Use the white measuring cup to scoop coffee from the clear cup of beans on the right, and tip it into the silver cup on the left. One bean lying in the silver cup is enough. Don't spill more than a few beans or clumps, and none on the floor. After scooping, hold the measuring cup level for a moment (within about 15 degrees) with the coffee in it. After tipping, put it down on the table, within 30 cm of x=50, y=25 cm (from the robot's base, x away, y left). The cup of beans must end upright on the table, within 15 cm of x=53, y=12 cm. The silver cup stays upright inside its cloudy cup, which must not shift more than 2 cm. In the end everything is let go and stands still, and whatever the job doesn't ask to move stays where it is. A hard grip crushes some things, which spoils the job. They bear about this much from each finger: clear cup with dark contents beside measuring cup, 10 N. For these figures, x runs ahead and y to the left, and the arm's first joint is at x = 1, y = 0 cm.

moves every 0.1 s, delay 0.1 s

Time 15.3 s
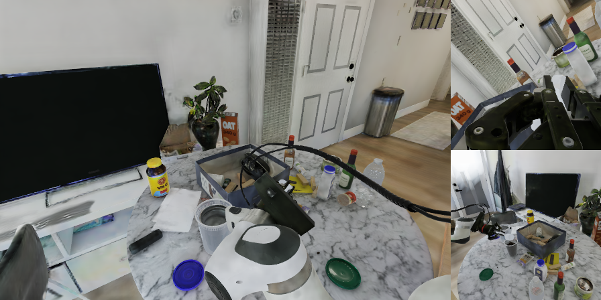C527 R543596381556502583565560454015e586537258

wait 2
R499508500503500496490
R499517500505500493490
R499525501507500491490
R497530503509500491490e487529520
R496528506508499493490e485524522
R497526507506500496490
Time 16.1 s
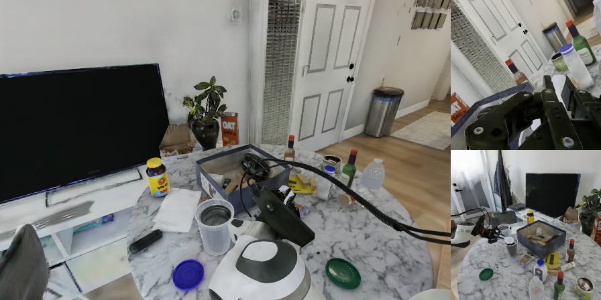C527 R544602380555495583570557457015e585540260

R497520507504501498490
R497515505503501499490
R498512504503501499490e490504516
R499514502e490502516
R504512505498501504490
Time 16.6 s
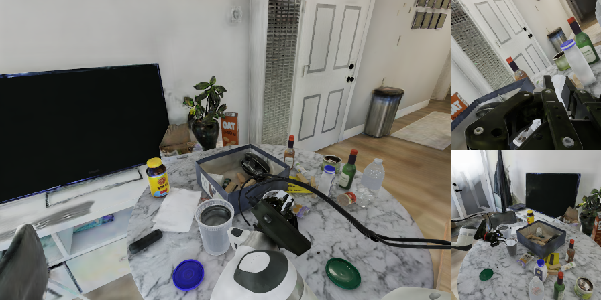C527 R544608382554491584572557460015e582542264

R508509507493502509490
R515505511487502515490
R521504515483502520490
R526503516480502523490
R528503514478502524490e508424508
